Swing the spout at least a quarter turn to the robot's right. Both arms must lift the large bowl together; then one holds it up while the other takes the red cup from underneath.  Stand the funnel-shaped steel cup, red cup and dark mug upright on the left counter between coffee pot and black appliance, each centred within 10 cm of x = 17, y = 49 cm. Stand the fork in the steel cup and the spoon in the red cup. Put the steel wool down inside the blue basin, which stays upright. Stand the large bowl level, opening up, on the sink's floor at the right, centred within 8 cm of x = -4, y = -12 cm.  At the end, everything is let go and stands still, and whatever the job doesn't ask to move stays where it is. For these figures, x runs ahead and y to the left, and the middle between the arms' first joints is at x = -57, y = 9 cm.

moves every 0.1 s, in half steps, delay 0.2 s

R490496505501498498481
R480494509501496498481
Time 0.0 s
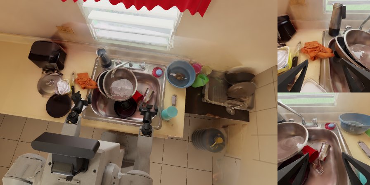C574 R521768308512537592599502486089e494755151 L400767328512537592599501486089e384756170

R459484521503494495490
R448478531505492491500
R457482528503492495500
R461482525503492495500
R457480528504492490500
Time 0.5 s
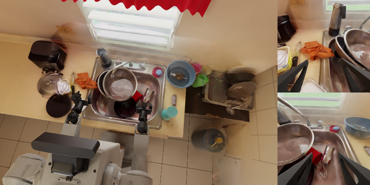C574 R511765312508534594600499492069e494756154 L400767328512537592599501486089e384756170

R442478533504490490500
R456484525503492495500
R465486523501494494500
R460486527501494491500
R440482533504490490500
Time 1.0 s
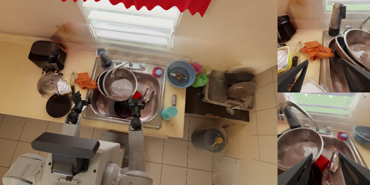C574 R499759319504530595600493498069e495759160 L400767328512537592599501486089e384756170

R457482528503492495500
R465484526503494495500
R459484529503494492500
R440482533504490490500
R456484525503492495500
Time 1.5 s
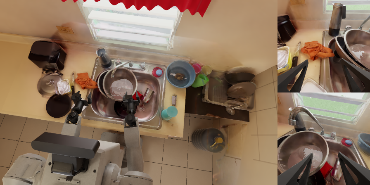C574 R488754325500527596599486504069e496761167 L400767328512537592599501486089e384756170

R465486526501494494500
R459486529503494492500
R438484535503490492500
R457482528503492495500
R465484530503494495500
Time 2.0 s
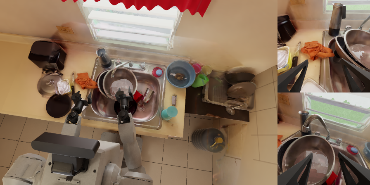C574 R474750332494524597597479511069e496763175 L400767328512537592599501486089e384756170

R458484533503494492500
R439486538503490492500
R459484529503494495500
R474490538502496497500
R476498551500498496500
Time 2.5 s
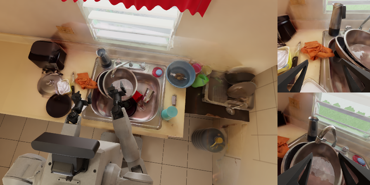C574 R461745339488521597595473518069e495765186 L400767328512537592599501486089e384756170

R467502557500496496500
R477492537e504502547
R489500533e509500539
R496508533
R497516536
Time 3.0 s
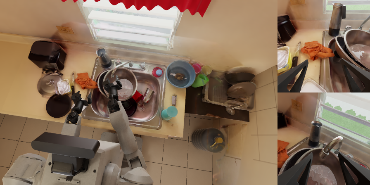C574 R454743349486519597593470519069e494766198 L400767328512537592599501486089e384756170

R497508531
R496504526
R498502518e509500520
R500504514e515500518
R502506515
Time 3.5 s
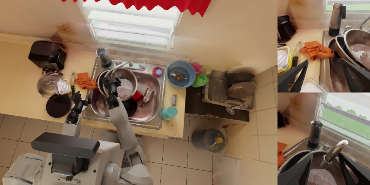C574 R453745356486520597593469520069e494765204 L400767328512537592599501486089e384756170

R502508515
R499508516
R500506512
R501504506
R501504503e510500504
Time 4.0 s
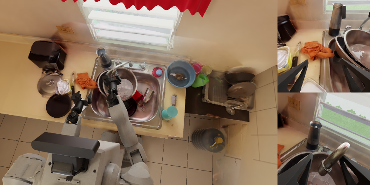C574 R453745359487520597593469519069e495765208 L400767328512537592599501486089e384756170

Re510500504
hold
hold
hold
hold
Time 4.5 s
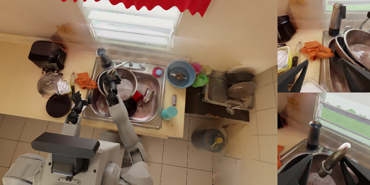C574 R452745360487520597593470519069e496765209 L400767328512537592599501486089e384756170

R511502493498498496493
R522502488496498495493
R545504476489496491495
R559506469486494489500
R575506466485494486500
R583508469485496486500
R581508475486498484500
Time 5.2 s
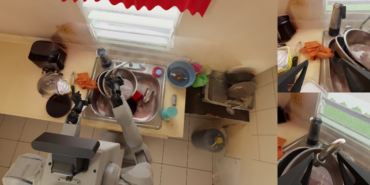C574 R458746355481528594590467528062e505765208 L400767328512537592599501486089e384756170

R586508483487496483500
R591508486485492482500
R585506492487492483500
R590500499489490479500e590472514
R592500503490488478500e597464518
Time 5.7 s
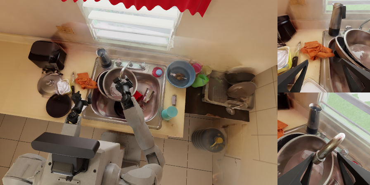C574 R473748348476543587583463542062e525762206 L400767328512537592599501486089e384756170

R580498507493492481500
R586498513492490479500
R589498520490484478500
R571494518494488482500
R582494527496488479500
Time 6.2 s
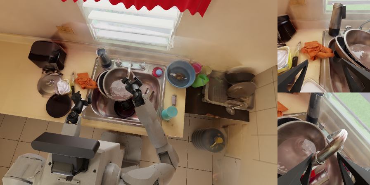C574 R488750347470556578570458557062e546754210 L400767328512537592599501486089e384756170

R582496532496482479500
R567492529496484483500e550458529
R580490538498488485500e543460529
R573492545500484486500
R560488544500482488500
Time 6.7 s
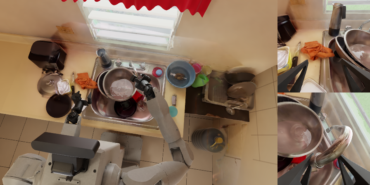C574 R504752350467566567554455571062e564741217 L400767328512537592599501486089e384756170

R572486551501486487500
R571486560503482488500
R562486559502482489500
R558484566504484490500
R552486568504482490500
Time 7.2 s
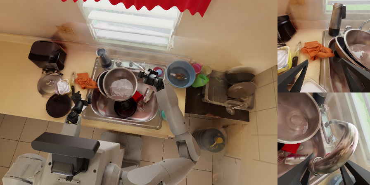C574 R517754358461572557535454582062e571733226 L400767328512537592599501486089e384756170

R541484563503482492500
R524482548505490496500
R517484541504492498500
R510486537504490498500
R508484540504492498500
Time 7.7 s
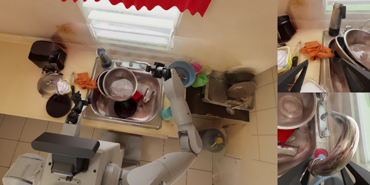C574 R528755369459576550520454586062e572726237 L400767328512537592599501486089e384756170

R508486536506494499500
R503486530504494500500
R500486523504496500500
R498486522503496499500
R498486522504494500500
